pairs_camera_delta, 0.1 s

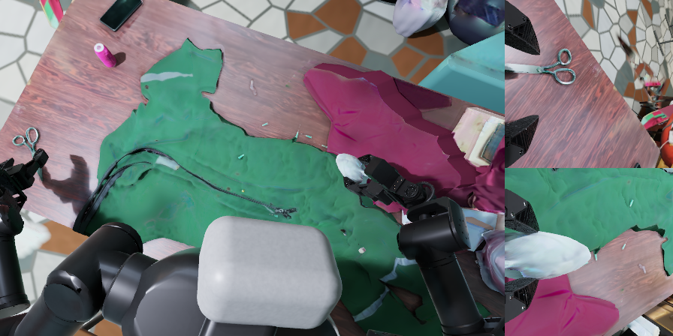R 284 3 1050, -37 -29 88, 60 -80 -1, 54. L -669 -41 1099, -24 -52 82, 94 -34 6, 79. Camera 1185, 0 -18 -98

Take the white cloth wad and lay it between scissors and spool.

R: position x=-63 y=-1 z=-8 rotation rx=-2.8 ry=-2.4 rz=-0.1 grip=-41 | L: position x=+0 y=+0 z=+0 rotation rx=+0.0 ry=-0.1 rz=+0.0 grip=+1
